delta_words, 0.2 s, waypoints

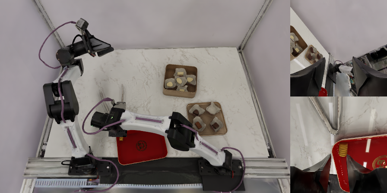R -160 910 315, -7 93 36, 100 7 0, 29. L -179 616 603, 95 -18 25, -3 -87 -50, 51. Camera 969, -3 87 49, 100 3 0

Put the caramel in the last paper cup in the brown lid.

R right 7 down 24 tipnear 1 ccw 1 tipright 3 close 1 L right 1 tipaway 0 open 1
